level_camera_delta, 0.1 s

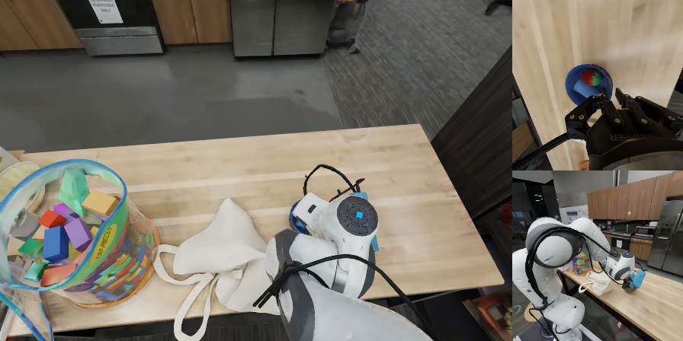R 159 752 257, -1 97 24, 7 24 -97, 27. Camera 826, 0 85 53, 100 0 0

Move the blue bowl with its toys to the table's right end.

R500500501500500500499
